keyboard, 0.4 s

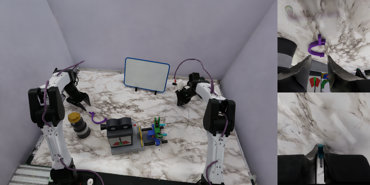R 295 788 558, -40 87 29, 72 10 69, 10. L -298 743 483, 17 98 -7, 46 -1 89, 35. Camera 810, 2 78 63, 100 -3 0

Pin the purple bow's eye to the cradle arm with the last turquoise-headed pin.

R> a4 f9 s20 k2 e15 x10 L> x1
